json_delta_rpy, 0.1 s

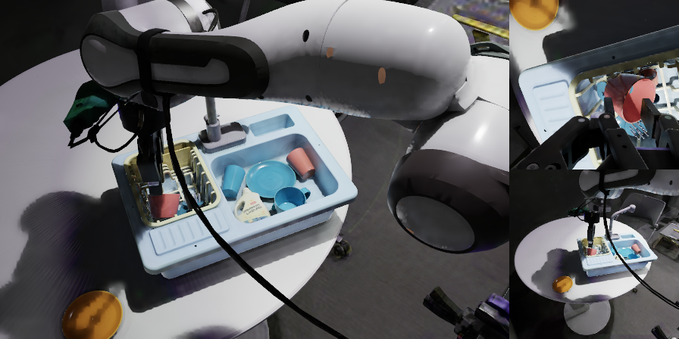R 733 136 134, -20 20 -96, 69 -67 -28, 29. Camera 262 414 772, 43 -49 -76, -75 -66 0

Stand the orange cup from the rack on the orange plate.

{"arm": {"grip": 0.35}}
